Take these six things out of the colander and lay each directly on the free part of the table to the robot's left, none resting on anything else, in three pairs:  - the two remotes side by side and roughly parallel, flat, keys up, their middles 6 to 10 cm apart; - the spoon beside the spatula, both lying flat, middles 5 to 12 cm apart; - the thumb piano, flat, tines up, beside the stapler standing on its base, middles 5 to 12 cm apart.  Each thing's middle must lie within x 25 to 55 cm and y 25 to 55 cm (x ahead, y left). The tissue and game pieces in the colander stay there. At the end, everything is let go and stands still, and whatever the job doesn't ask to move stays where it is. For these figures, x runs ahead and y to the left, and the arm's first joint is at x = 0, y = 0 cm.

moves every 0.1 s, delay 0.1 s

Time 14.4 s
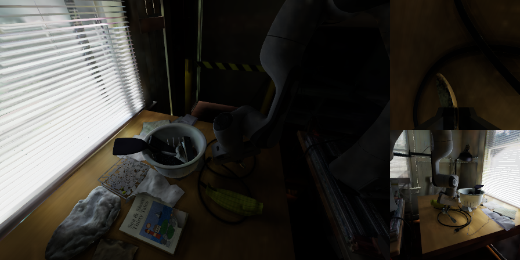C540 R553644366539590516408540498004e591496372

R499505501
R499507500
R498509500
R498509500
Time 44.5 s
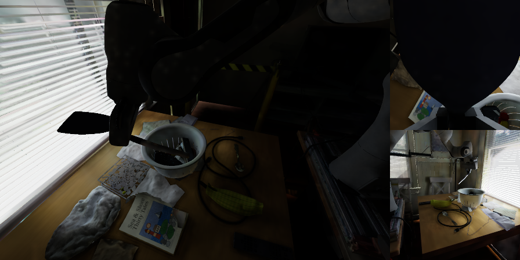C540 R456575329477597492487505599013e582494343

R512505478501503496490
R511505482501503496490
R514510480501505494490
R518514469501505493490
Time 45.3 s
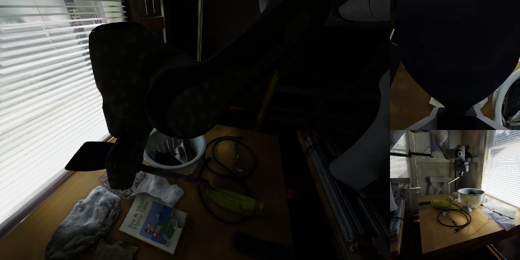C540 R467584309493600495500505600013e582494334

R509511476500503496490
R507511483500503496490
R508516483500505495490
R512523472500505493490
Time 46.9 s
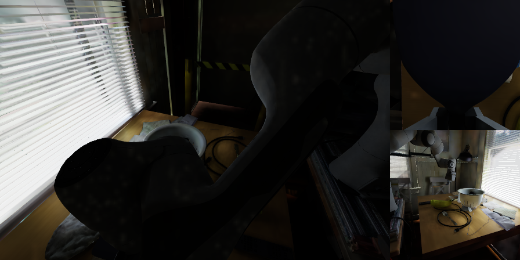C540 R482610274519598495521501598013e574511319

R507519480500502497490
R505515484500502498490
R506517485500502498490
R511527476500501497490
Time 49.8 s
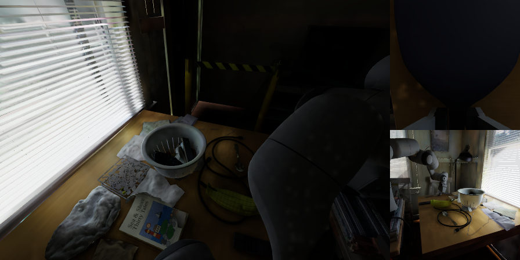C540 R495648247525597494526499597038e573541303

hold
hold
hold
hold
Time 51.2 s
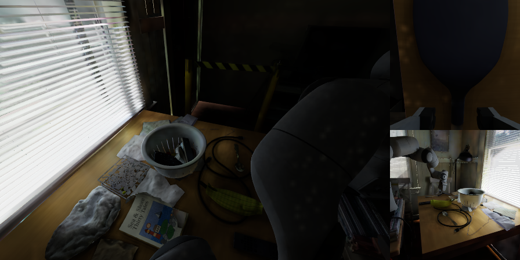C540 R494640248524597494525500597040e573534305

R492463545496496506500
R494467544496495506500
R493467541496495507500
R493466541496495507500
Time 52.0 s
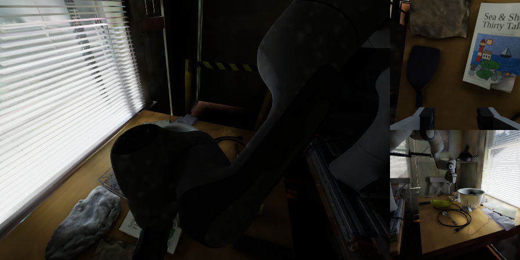C540 R484609285505599485510514598040e578501327

R497487528497496504500
R499491518498498503500
R499491521498498503500
R499493526498497504500
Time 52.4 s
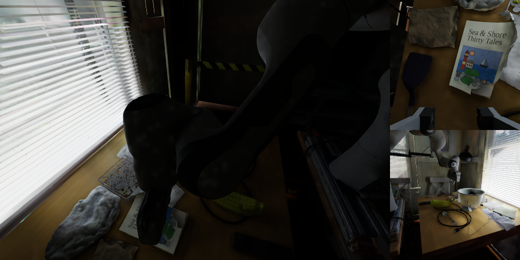C540 R482605294502598483506517598040e580496333

R496491535497497505500
R499494525498498503500
R500497520498497503500
R499499522498496504500
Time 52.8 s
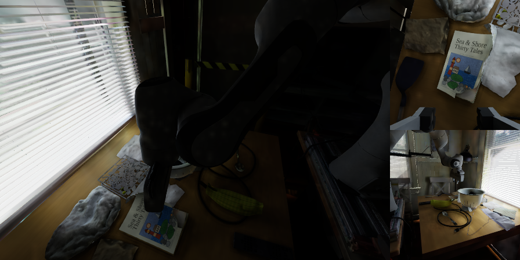C540 R480602306497598480501520598040e582494339

R497497537497497505500
R499497527498498503500
R500499520498498503500
R500502521498497504500
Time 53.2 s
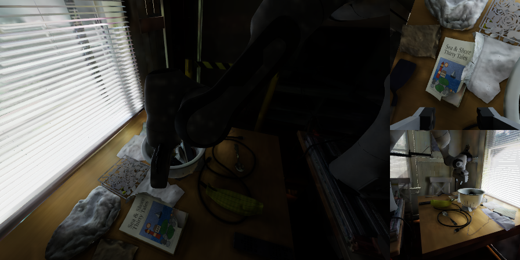C540 R479602318493597477496523597040e583493345

R499502536497497505500
R500501527498498503500
R498501519498497503500
R497502520498496503500
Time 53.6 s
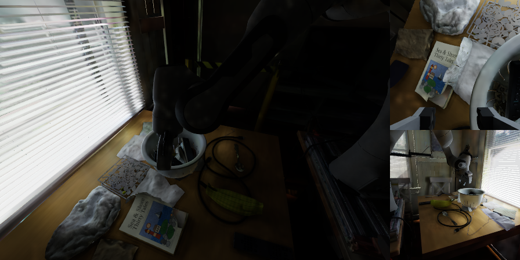C540 R478603330489596474491525596040e584493352

R496503536497497504500
R498502528497498503500
R498501520498498503500
R497501520498497504500
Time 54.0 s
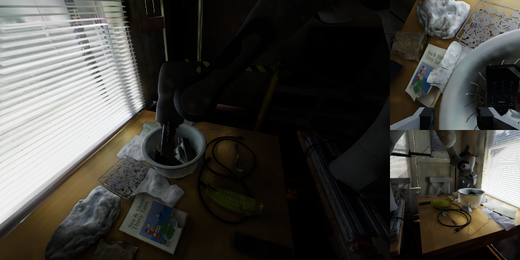C540 R477604342485594470487528595040e585495358

R497502533497497505500
R499503527497498503500
R498501516498498502500
R497499509499497502500
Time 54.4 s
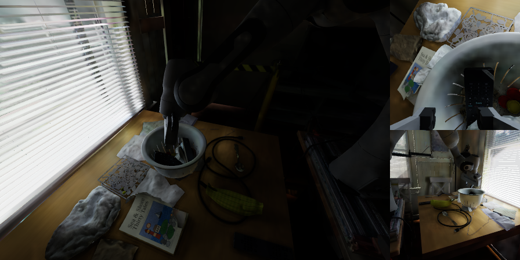C540 R476605353481593467482530594040e586497364

R498500515499498502500
R500502515
R499501509499499501500
R499499504499498502500
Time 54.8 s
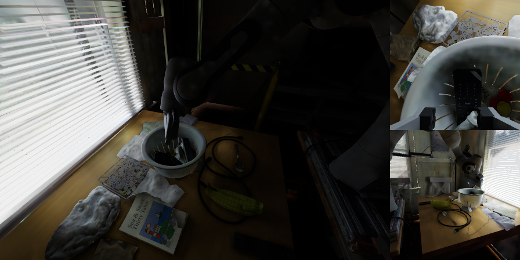C540 R475605359480592466480530593040e586499367

R500499506
R500500508
R500501506
R499500504499499501500
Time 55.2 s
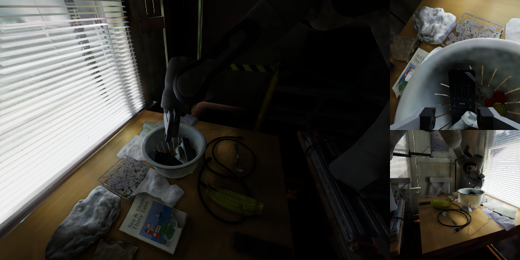C540 R475605362479591465478530593040e586499369

R500500503
hold
hold
R500499498
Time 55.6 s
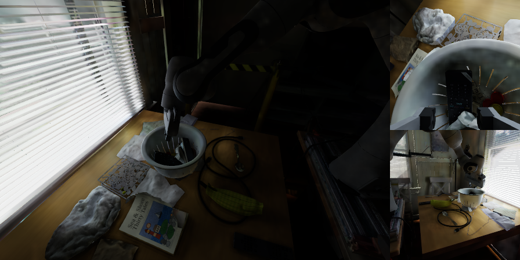C540 R474605363478591464477531592040e586500369

hold
hold
hold
R498513497500501500525
R495525493501501499525
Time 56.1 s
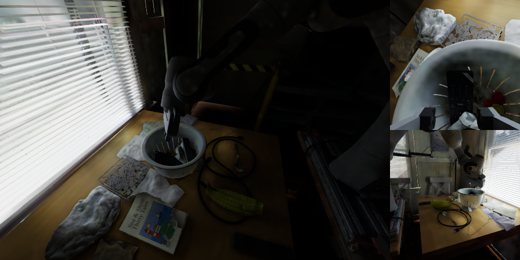C540 R474606363479591464477531592051e585502369

R491536491502502499514
R490532491502502500500
R493521495
R496516497501501500500
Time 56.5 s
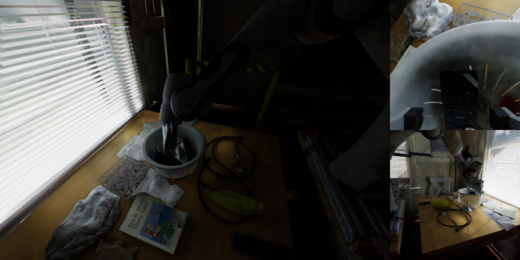C540 R472618359479591466479530593064e581508368

R496515497
R495514495
R495512496
R496508499
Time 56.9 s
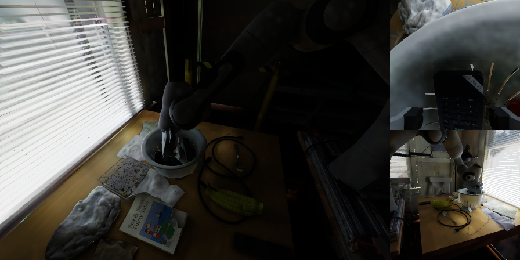C540 R471624357479592466480530593064e579513367

R497507499
R498505498
R498505498
R498506498
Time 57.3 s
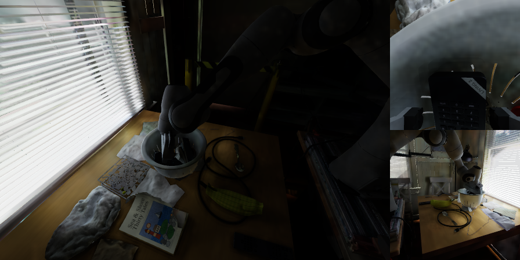C540 R470626356479592466480530593064e577515367

R498508498
R498507499
R498503500
hold
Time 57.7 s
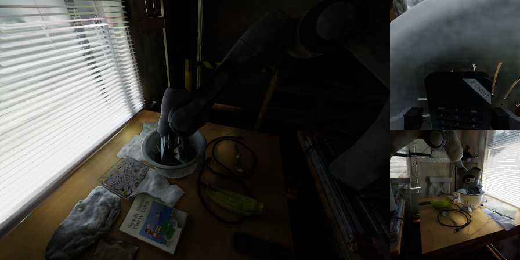C540 R470629356479592466480530593064e577517366

hold
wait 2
R499500500501501500493
R499500500500501500493
R500500500500500500486
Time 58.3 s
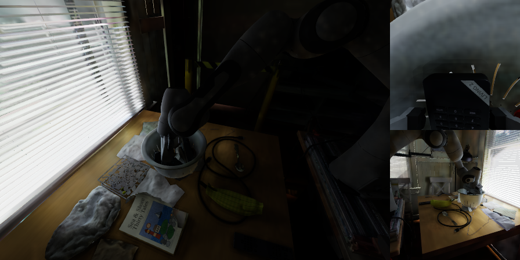C540 R469629356478592467481529594057e577517366

R501500499500500500486
R500500499500500500493
R500500500500500500486
R500500500500500500493
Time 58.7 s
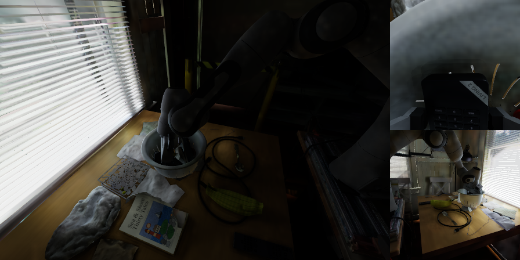C540 R469629356478592467481529594055e576517366

R500500500500500500493
R500500500500500500493
hold
hold
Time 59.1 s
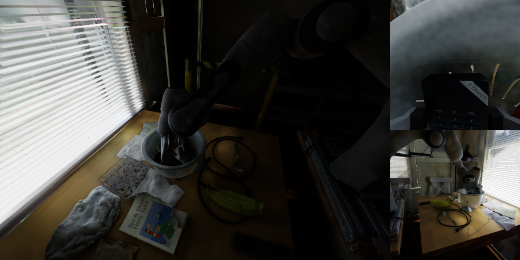C540 R469629356478592467481529594055e577517366

hold
R499495502500503503490
R498490505499507507490
R498485506499508510490
R499483506500506510490
R497481504500504510490
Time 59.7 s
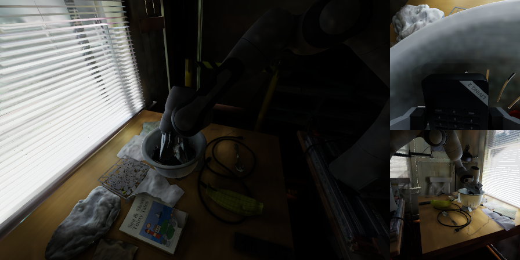C540 R468625358466589469486528595055e578514368

R495480502500503510490
R493475501500501510490
R491470501500500510490
R488461500500500505490
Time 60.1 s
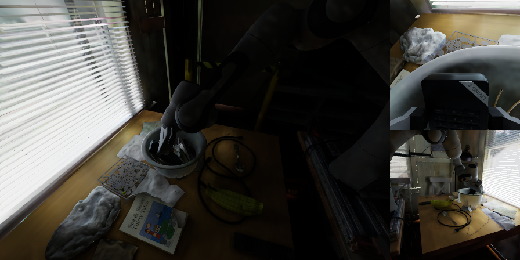C540 R465616358453583471485525596055e581511370

R487457501
R485455500500500493490
R484456500499500488490
R490476502500500491490
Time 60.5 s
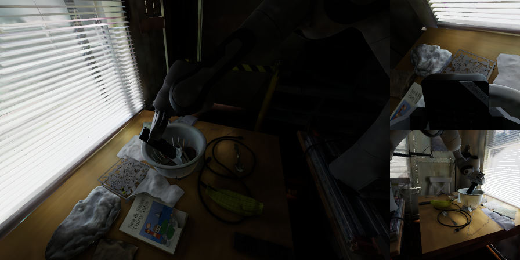C540 R459596358457585470486527595055e583503367

R496493502
R503509502
R501504501
R498496501
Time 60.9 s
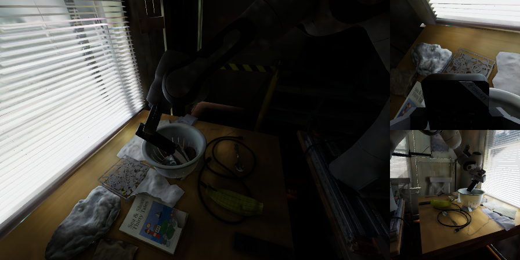C540 R458595358459586470487527595055e583502364

R499497501
hold
hold
hold
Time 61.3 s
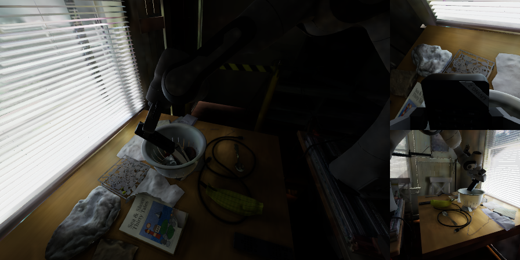C540 R458595358459586470487527595055e583501364

hold
R507495488500501498490
R514490476500502495490
R513490478501501495490
R513490480501501495490
R515494481500502494490
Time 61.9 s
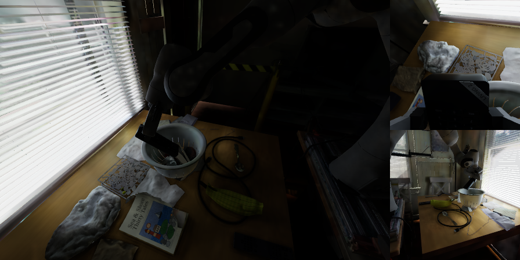C540 R462591350464589471491528596055e585495359

R519490472501502494490
R512489478501502496490
R514495481501502495490
R518500480500502494490
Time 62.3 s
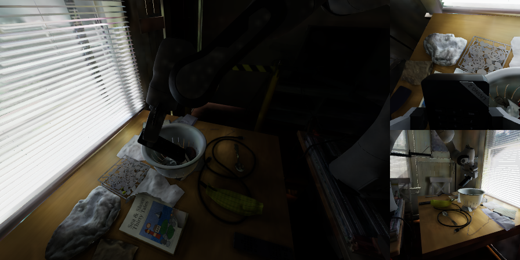C540 R468588340470591472495528596055e588490354

R522497471501502493490
R515494477501501496490
R515500483501502495490
R519507483500503494490
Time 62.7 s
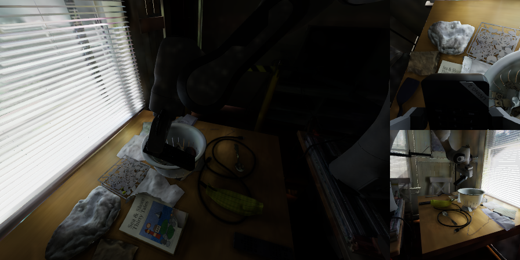C540 R475587330477593473499528596055e590486349

R525507473500502493490
R517501480501501496490
R516505486501501496490
R519512485500502495490
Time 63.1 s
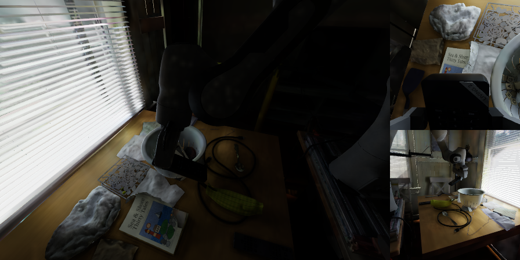C540 R483590322484595474505527596055e592483345

R525515476500502493490
R517508482500502496490
R515507486501502496490
R519511485500502495490
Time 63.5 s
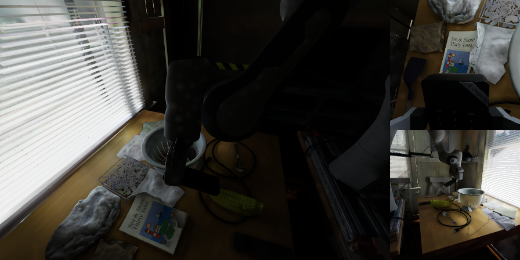C540 R491594314491596474509527596055e593482343

R525516477500502494490
R516509484500501497490
R515508487500501496490
R519511484500502495490
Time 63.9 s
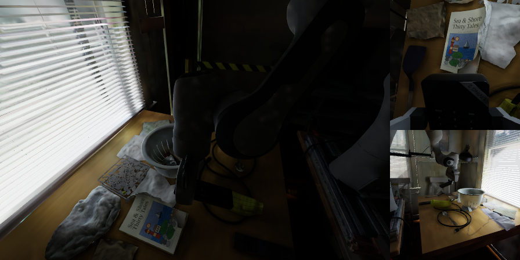C540 R499600307497597474512526596055e593482340

R525516476500502494490
R516511482500502496490
R515509486500502496490
R517511485500502495490
